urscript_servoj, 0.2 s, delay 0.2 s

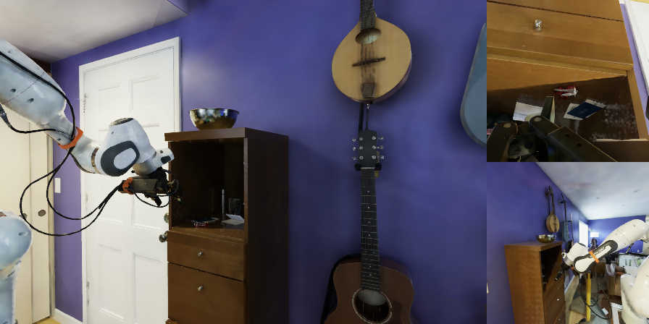R joints 4 -28 -2 -156 5 164 -14, 508 22 331, 60 7 -80, -20 98 -6, 86. Camera -151 -720 494, 84 55 -1, 55 -84 0
servoj([0.0781, -0.4945, -0.0408, -2.7202, 0.0833, 2.8651, -0.2370])
rq_move(0)

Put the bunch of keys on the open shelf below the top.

servoj([0.0471, -0.4958, -0.0221, -2.7106, 0.0435, 2.8222, -0.1921])
rq_move(1)
